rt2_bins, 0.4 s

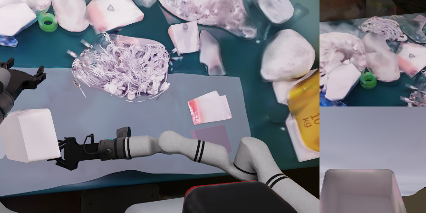R 211 272 116, -2 94 -35, -99 -6 -12, 13. L 419 328 225, 78 -21 -60, -26 -97 0, 64. Camera 153 197 858, 24 -30 -92, -8 -95 29

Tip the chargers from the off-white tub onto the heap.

0 129 120 124 131 132 128 255 128 128 128 128 128 128 0
